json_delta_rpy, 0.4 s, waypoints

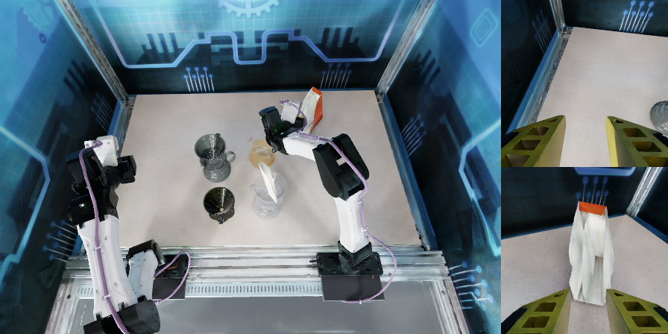R 510 -176 124, 77 -53 -36, -50 -85 17, 29. L 249 372 268, 81 15 -57, 17 -98 0, 35. Camera -157 -12 941, 49 2 -87, -1 -100 -2

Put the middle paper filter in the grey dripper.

{"right": {"position": {"x": 1.7, "y": -9.7, "z": -23.8}, "rotation": {"roll": -2.2, "pitch": -0.2, "yaw": -2.4}}, "left": {"position": {"x": -0.1, "y": -0.3, "z": 0.1}, "rotation": {"roll": 0.2, "pitch": 0.7, "yaw": -0.1}, "grip": 0.39}}
